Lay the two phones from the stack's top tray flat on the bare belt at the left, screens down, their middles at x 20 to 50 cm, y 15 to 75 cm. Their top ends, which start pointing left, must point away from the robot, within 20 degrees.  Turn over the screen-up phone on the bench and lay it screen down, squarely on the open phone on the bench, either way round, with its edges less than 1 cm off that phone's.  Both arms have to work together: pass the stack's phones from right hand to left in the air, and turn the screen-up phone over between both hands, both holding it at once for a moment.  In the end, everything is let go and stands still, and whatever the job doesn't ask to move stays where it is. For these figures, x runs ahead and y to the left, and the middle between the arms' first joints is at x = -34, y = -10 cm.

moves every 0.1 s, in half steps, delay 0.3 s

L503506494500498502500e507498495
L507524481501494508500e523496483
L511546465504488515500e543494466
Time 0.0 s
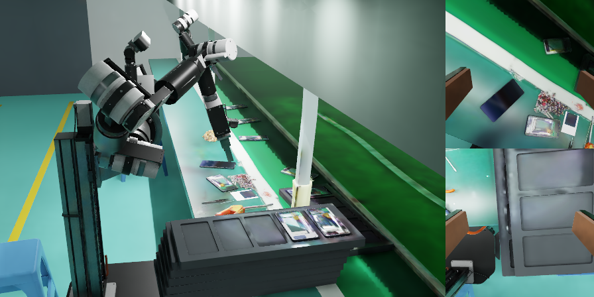C520 R506626573528596507514503401074e454571492 L494623811557582505558464427075e460612871

L511564453505484521500e560492450
L508578445509482523500e569496437
L504586442513478522500e575496424
L498588443516478518500e576500416
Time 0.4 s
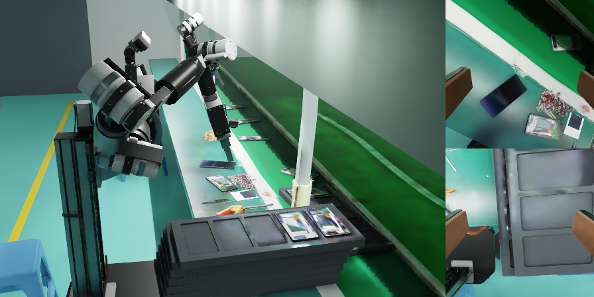C520 R506626573528596507514503401074e454571492 L496632804547587511568472432075e468611864

L491584448518478515500e571504413
L486576456521480511500e563506414
L485562466519484507500e549508424
L487546476514490504500e534508442
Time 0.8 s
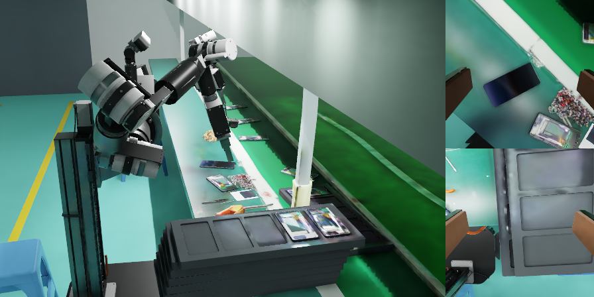C520 R506626573528596507514503401074e454571492 L495651792531591528582490443075e483611849

L492526485508494503500e519506468
L497510495e508502487
hold
hold
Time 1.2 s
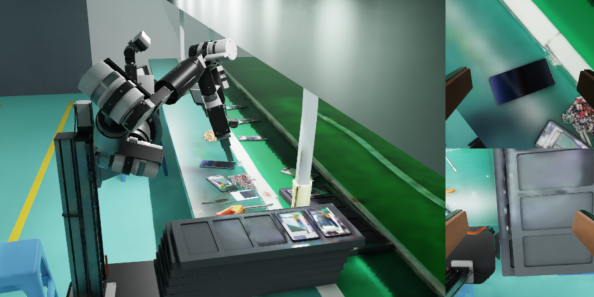C520 R506626573528596507514503401074e454571492 L493661786525588540587499450075e491612836

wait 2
L500504500500496500500e500502500
L498512498497486504500e502508498
L497524495497472510500e504516499
L497536495496458514500e505522497
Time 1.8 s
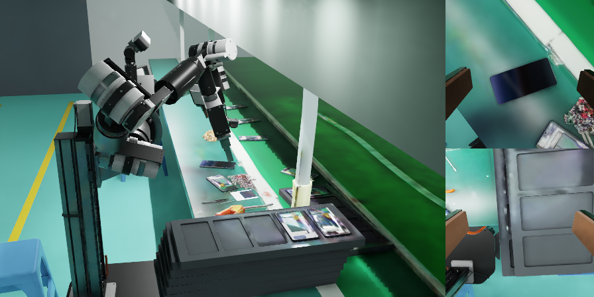C520 R506626573528596507514503401074e454571492 L493661786524588541587499452075e492613835

L497544495498446514500e505530497
L495552495502434516500e507534495
L495560495506428517500e507538493
L497566495512422516500e505544493
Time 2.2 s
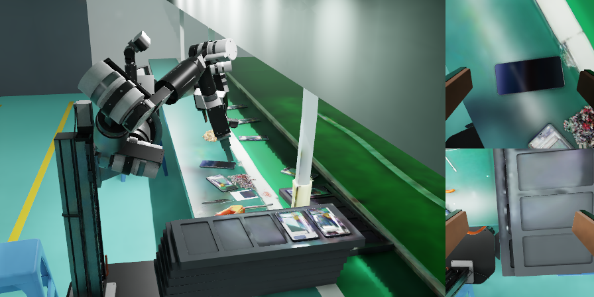C520 R506626573528596507514503401074e454571492 L492668785503590543598506481075e492617835

L499570496518418517500e505546493
L499572496522418515500e503546492
L500574498526420514500e503548494
L502574502531424512500e501546494
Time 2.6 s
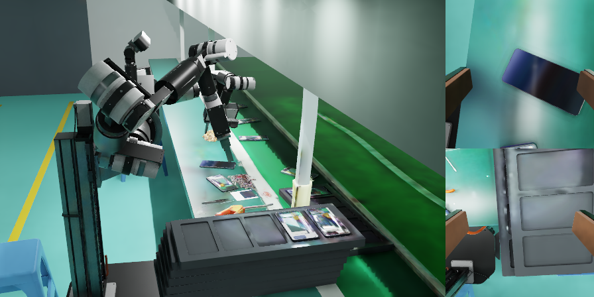C520 R506626573528596507514503401074e454571492 L491682784466585541590516540075e494626833

L501572504533430509500e499544494
L501568506533438509500e499540494
L503560508531446508500e499534496
L503550508527456506500e499528496
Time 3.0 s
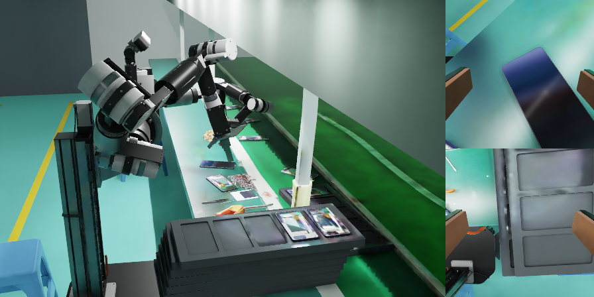C520 R506626573528596507514503401074e454571492 L492698784438573530550507586075e494635832

L501538508520470503500e498522498
L499522504512484502500e498512500
L500508502504494501500e500504500
hold
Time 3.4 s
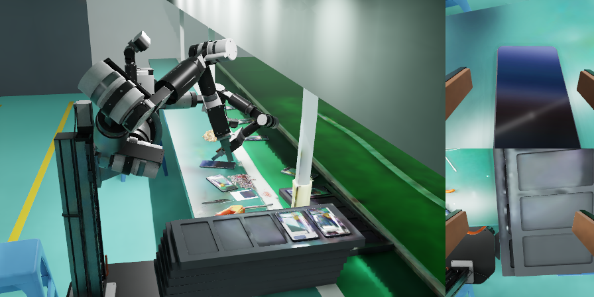C520 R506626573528596507514503401074e454571492 L492709786427565522519489598075e494641831

hold
hold
hold
L504512503e501506496
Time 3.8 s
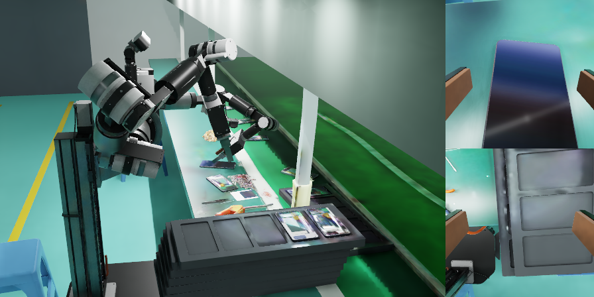C520 R506626573528596507514503401074e454571492 L492710786426564521517488598075e494643831

L509538507e499518492
L507544509e499522492
L501522504e499512496
L500504500
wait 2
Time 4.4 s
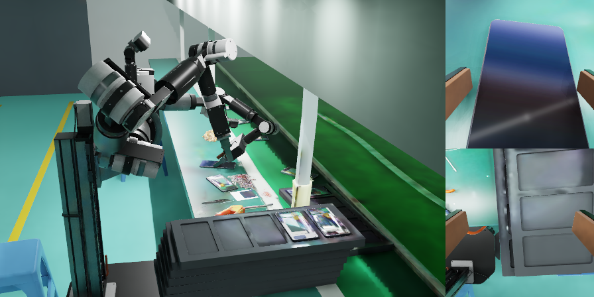C520 R506626573528596507514503401074e454571492 L493717787426564521517488598075e493645830

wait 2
L500502500
L500504500
L500504500
L500504500
L500504500
L500504500
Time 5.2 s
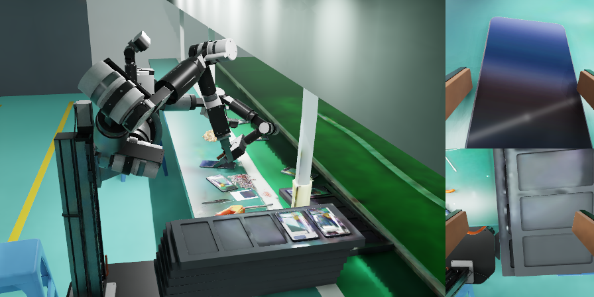C520 R506626573528596507514503401074e454571492 L493717787426564521517488598075e493646830

L500500500
hold
L500500500
L502498500
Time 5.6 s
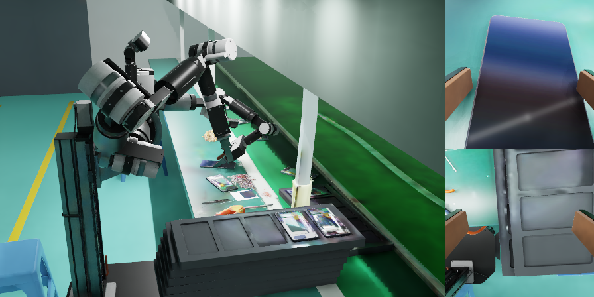C520 R506626573528596507514503401074e454571492 L493717787426564521517488598074e493646830

L502496500
hold
L502496500494500501500
L502494502490500503500
L501496504494500501500
L501498506
L501500506
L501500504
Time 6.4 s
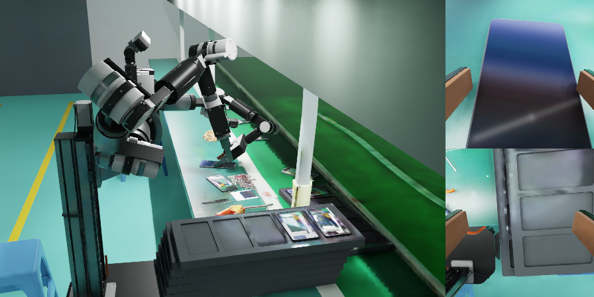C520 R506626573528596507514503401074e454571492 L494716787425564518517492598074e493646831

L499500504
L499500504498500500500
L501500504496500501500
hold
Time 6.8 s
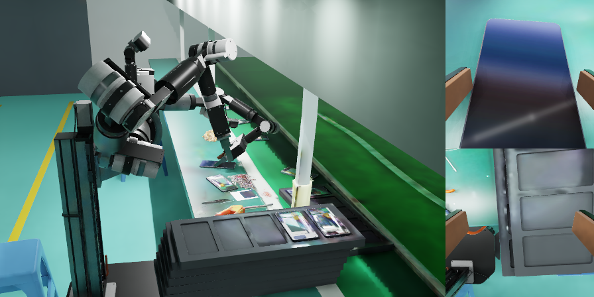C520 R506626573528596507514503401074e454571492 L494716788425564518517493598074e493646832

L502502502496500499500
L502502502494500501500
L500502502494500501500
L500502502494500501500
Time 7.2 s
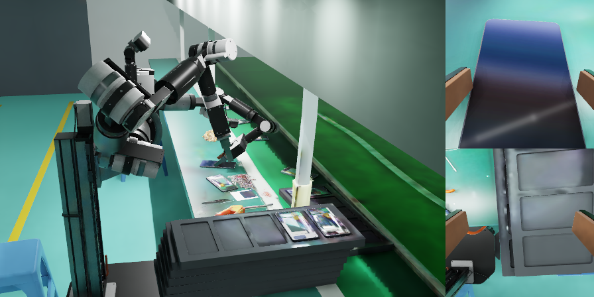C520 R506626573528596507514503401074e454571492 L494717789425565516517495598074e492646833

L500502502
L500504502
L500504502498500500500
L500502500498500500484
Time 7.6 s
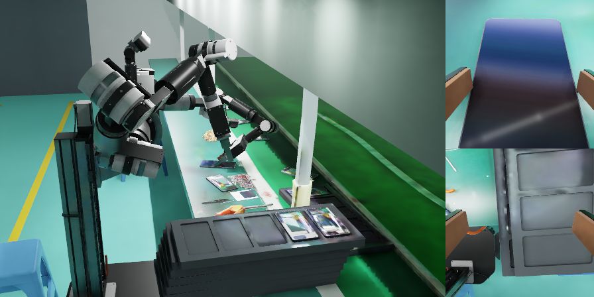C520 R506626573528596507514503401074e454571492 L494717789425564514517499599074e491646834

L500500500498500500484
L500500500500500500485
L500500500500500500485
L500500500500500500485
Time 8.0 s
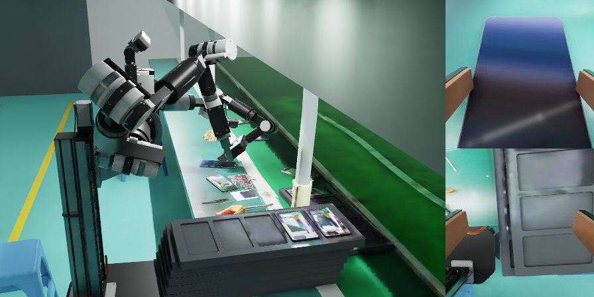C520 R506626573528596507514503401074e454571492 L494718790425565513517500599073e491647834

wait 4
L500486500
L500472500
L502450500
L502434500
L502460500
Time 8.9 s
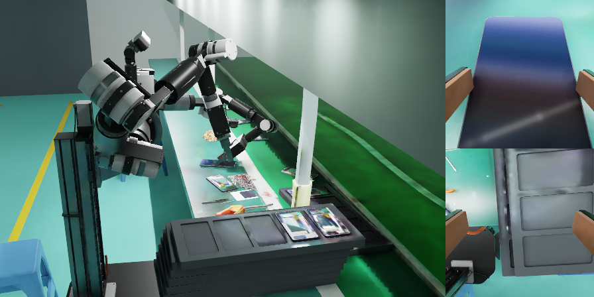C520 R506626573528596507514503401074e454571492 L494715790425565513517500598073e491645835

L500490500
hold
hold
hold
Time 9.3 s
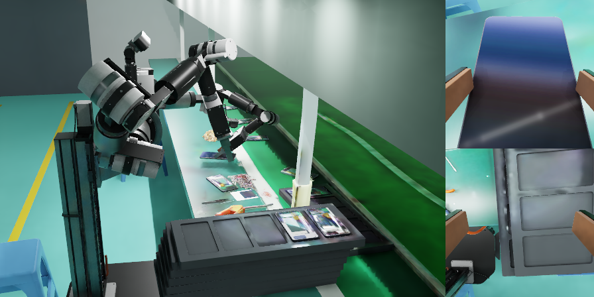C520 R506626573528596507514503401074e454571492 L494707790425565513517500598073e491641836

L502500498e500500500
L503502492501494496490e497498504
L505504480501488492490e497496510
L510506473502482488490e495494509
L513506465502476484490e494492513
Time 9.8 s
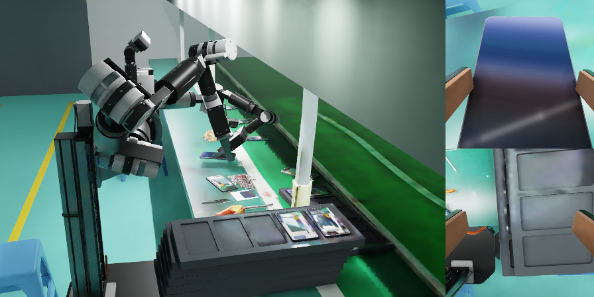C520 R506626573528596507514503401074e454571492 L494707789425566512515500599073e491641837

L514504456502470484490e492490515
L517500448502466484490e492488517
L522494443502462484490e491488519
L525488437500458484490e489488521
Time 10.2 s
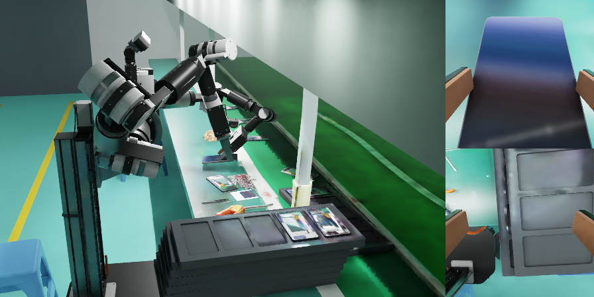C520 R506626573528596507514503401074e454571492 L497708781432573499497498600073e489639840

L526482433498454486490e486486524
L526474431495450489490e486486524
L528466429495448493490e485486524
L530458429493446495490e487486522
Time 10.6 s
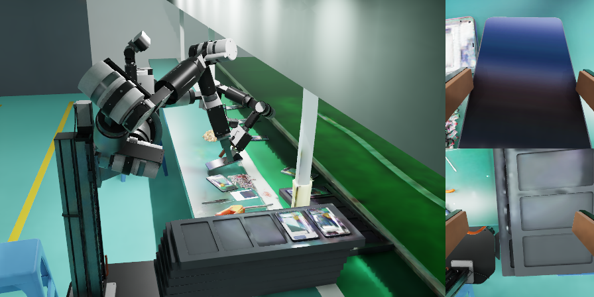C520 R506626573528596507514503401074e454571492 L502706767445581479464499593073e487637844

L530450429490448499490e485486522
L528444433490450503490e487486520
L527442439489450507490e485488520
L526440445487452508490e485490520
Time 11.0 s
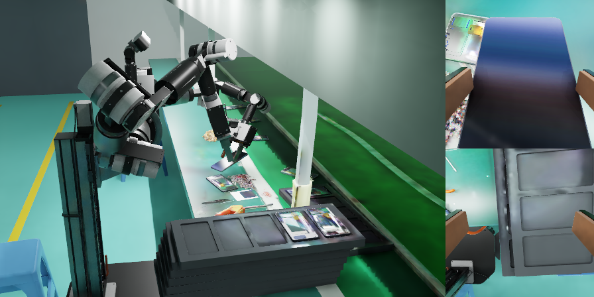C520 R506626573528596507514503401074e454571492 L509697751461581455430506571073e484634849

L523438451487458508490e485490520
L520440458486462510490e488490516
L517444464486466510490e488490516
L514452472488472510490e490492513
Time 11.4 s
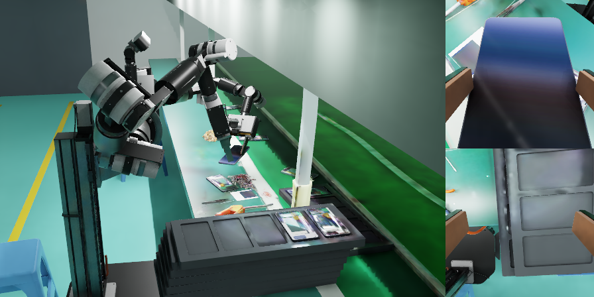C520 R506626573528596507514503401074e454571492 L515684738477574436409506540073e481631853

L511460479491478509490e492494511
L506470487493484507490e493496507
L503484492495492503490e495498505
L503494496e500500502
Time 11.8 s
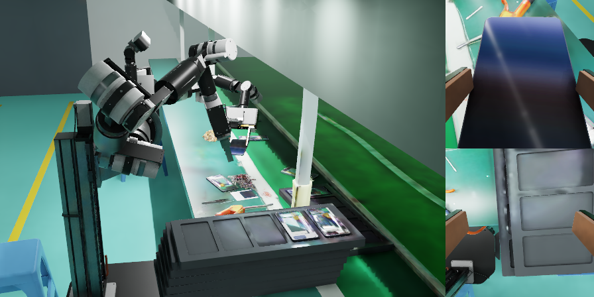C520 R506626573528596507514503401074e454571492 L518674731487566426402501519073e479630855

hold
hold
hold
hold
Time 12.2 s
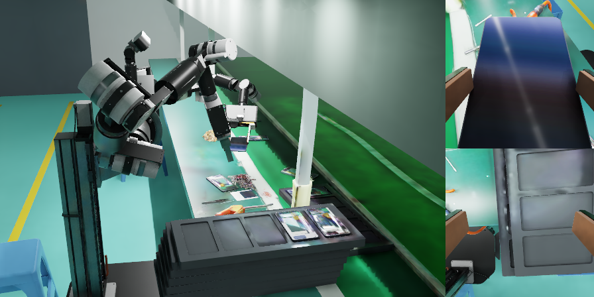C520 R506626573528596507514503401074e455570493 L518671730488564424401500515073e478629856

R506502513500494500500e509492509
R523512552496480497500e536470533
R536528602494464497500e569446566
R539550643494450499500e600438595
R527570667496440501500e619448616
R505584678499436504500e626468625
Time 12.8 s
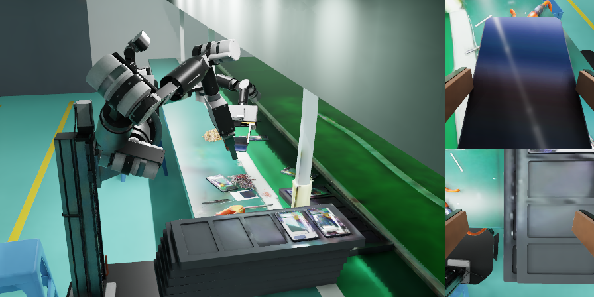C520 R511629585528595510529501404074e463565501 L518671730488564424401500515073e478629856

R482584669503438506500e619488620
R469572635505450509500e595502600
R474546581503470506500e556506562
R490518529502490502500e521504523
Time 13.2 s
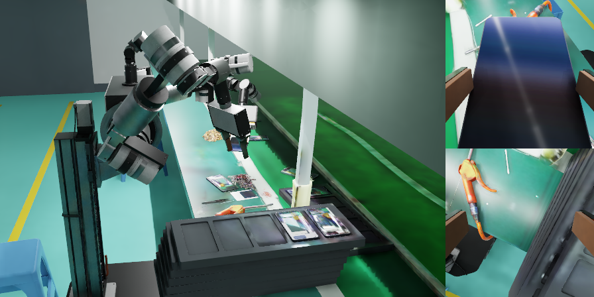C520 R513645623520596522569502428075e484557522 L518671730488564424401500515073e478629856

R499504506
hold
hold
hold
